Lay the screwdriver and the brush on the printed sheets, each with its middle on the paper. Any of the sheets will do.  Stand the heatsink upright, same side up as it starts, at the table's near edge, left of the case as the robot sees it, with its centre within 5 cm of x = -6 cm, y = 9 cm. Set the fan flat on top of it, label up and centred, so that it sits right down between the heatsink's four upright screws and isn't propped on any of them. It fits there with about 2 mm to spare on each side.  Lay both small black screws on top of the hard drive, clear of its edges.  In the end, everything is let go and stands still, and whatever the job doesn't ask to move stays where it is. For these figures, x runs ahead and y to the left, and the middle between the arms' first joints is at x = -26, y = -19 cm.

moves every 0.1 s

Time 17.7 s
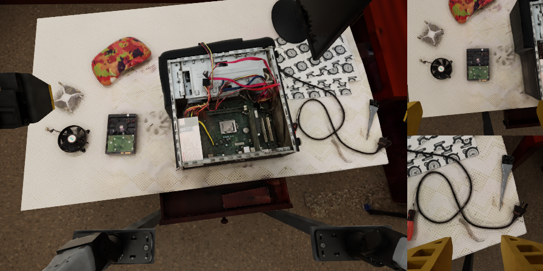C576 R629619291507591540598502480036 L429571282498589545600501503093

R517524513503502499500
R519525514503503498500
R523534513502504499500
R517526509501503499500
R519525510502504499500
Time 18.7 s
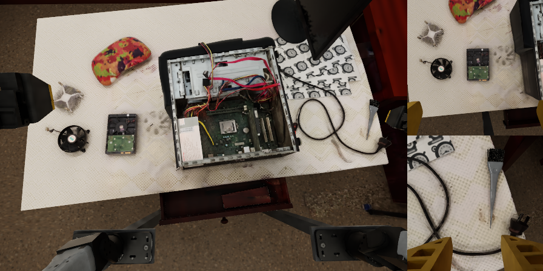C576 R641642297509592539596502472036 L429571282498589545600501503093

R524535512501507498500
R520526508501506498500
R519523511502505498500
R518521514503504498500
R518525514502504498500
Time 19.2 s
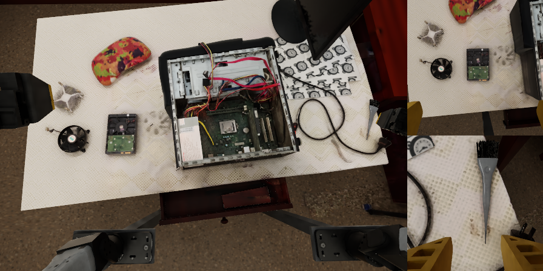C576 R645656299510592537595502468036 L429571282498589545600501503093

R517518514502503498500
R517510517503503497500
R517506518504502496500
R514507516503502497500
R511508512502502498500
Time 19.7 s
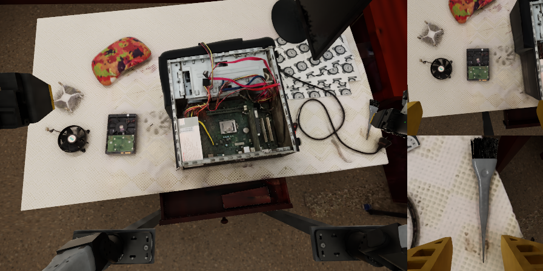C576 R648663302511592537594502467036 L429571282498589545600501503093

R511506511502502498500
R510505512502502498500
R510505512502502498500
R510505511502502498500
R509504510
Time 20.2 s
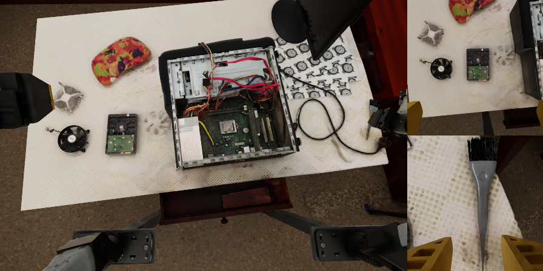C576 R649666303512592537594502466036 L429571282498589545600501503093

R508501509
R507499508
R507498508
R507499508
R507499507
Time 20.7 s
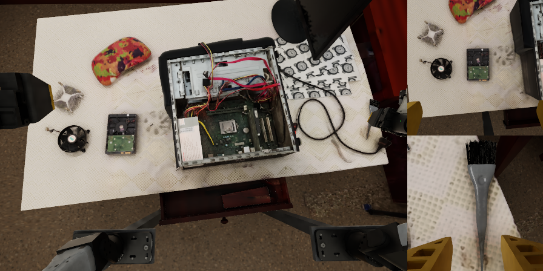C576 R650666304513592538594501465036 L429571282498589545600501503093

R505499505
R502500502
hold
hold
hold
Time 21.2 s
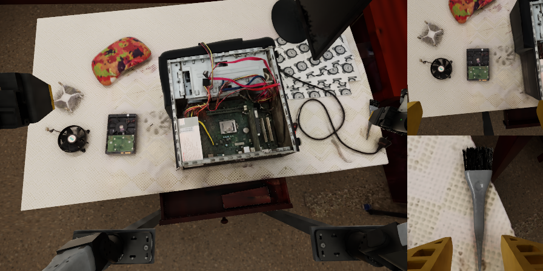C576 R651666305514591538593501464036 L429571282498589545600501503093

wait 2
R503503507
R506507512
R508512516
R506513513499501501500
R503510508
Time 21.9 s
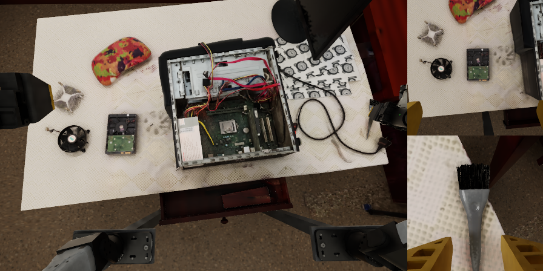C576 R654670310514591539593501464036 L429571282498589545600501503093

R501510505
R499510503
R499511503
R498508502
R499506503
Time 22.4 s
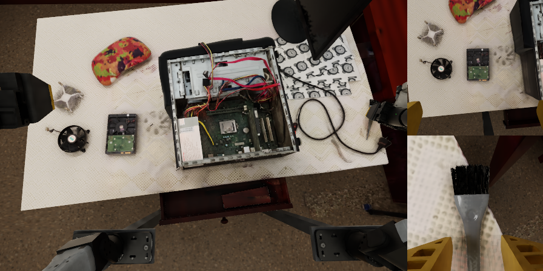C576 R655673311514592538593501463036 L429571282498589545600501503093

R499506505
R499507505
R498507504
R498506503
R498504503500499500492
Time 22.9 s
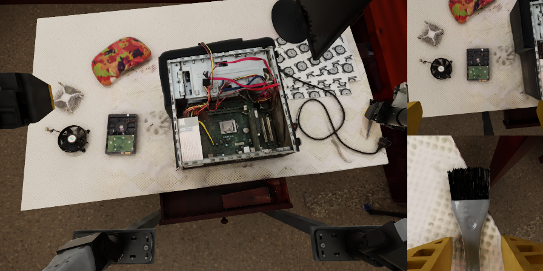C576 R655675312514592538593501463036 L429571282498589545600501503093

R497502502500499499492
R497501501
R496501501
R496502500
R496502500
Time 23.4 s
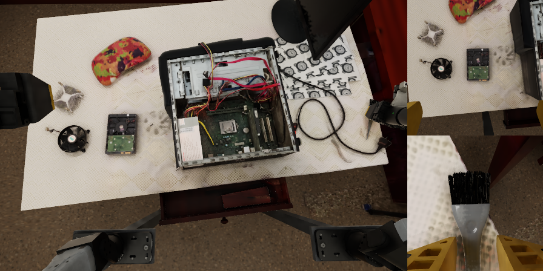C576 R656676313515591538593500463029 L429571282498589545600501503093

R496502499500500501471
R497502498500500501471
R498502498499500501483
R498502497499500501483
R498502497499500501483
R498502497
R498502497
R498502497
R498502497
R498502497
R498502497
R498502497
R498502497
R499502498
R499502498
R499502498
R499502498
R499502498
R499490498
R499478498
